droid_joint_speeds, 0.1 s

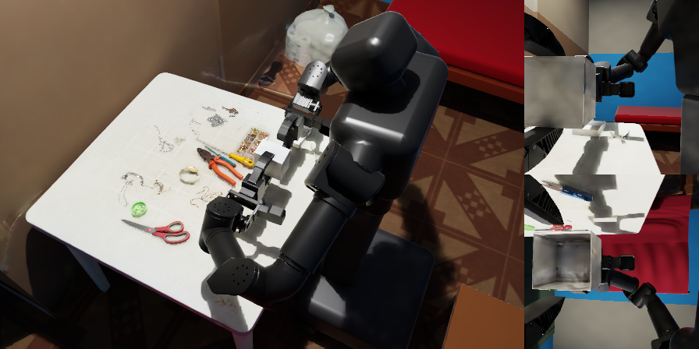R joints -33 -55 68 -109 55 -34 -21, 267 29 153, 0 100 -1, -1 1 100, 94. L joints -27 66 -57 -107 -58 -46 31, 268 63 154, 0 -100 -3, 1 3 -100, 84. Camera -81 794 1232, 27 -51 -82, -89 -46 0

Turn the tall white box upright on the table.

[0.00, -0.02, 0.00, -0.01, 0.00, 0.00, 0.00, 0.00, 0.00, 0.02, 0.03, 0.00, 0.01, -0.02, -0.03, 0.21]
